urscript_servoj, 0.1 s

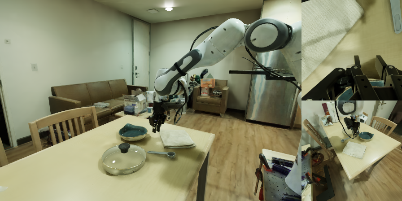R joints 16 31 -16 -105 22 137 -3, 664 35 87, 6 12 -99, 16 98 12, 31. Camera 232 762 461, 53 -82 -23, -84 -55 1
servoj([0.2861, 0.5434, -0.2873, -1.8246, 0.3842, 2.3859, -0.0495])
rq_move(166)

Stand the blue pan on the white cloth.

servoj([0.1330, 0.6745, -0.2259, -1.6344, 0.5425, 2.3345, -0.1207])
rq_move(167)
